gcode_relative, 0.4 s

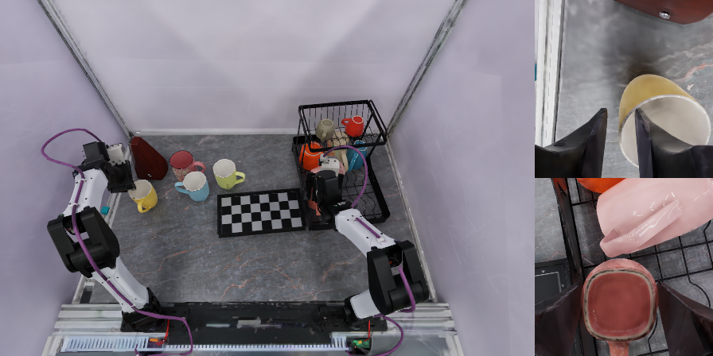R 409 -229 106, 82 -6 -57, -7 -100 0, 70. L 419 456 101, 48 8 -88, 22 -98 3, 26. Camera -94 -40 981, 53 0 -85, 0 -100 0

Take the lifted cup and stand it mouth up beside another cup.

T1 G91 G1 X-2.1 Y-0.7 Z3.1 A0.0 B0.4 C0.0 S47.3
T2 G91 G1 X-3.0 Y-19.5 Z52.9 A-5.8 B-0.8 C-0.4 S26.3
